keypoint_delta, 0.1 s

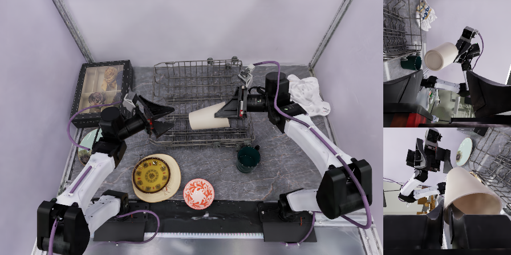R 67 661 433, -97 19 17, 24 90 35, 7. L -99 680 434, 82 10 57, 10 -99 4, 85. Camera 950, -3 87 50, 100 4 0

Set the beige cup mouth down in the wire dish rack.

R494485517502466515493454509 L501492497497477485518478492
